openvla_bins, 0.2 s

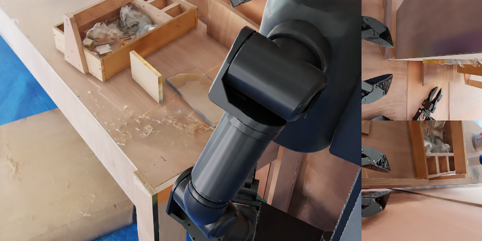R 193 -396 1594, -39 14 91, 82 -40 42, 38. L 211 99 1362, 25 -67 70, 0 -72 -70, 55. Camera 1037, 0 -71 -70

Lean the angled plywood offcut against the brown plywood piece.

128 128 128 128 128 128 104 128 128 128 128 128 128 154
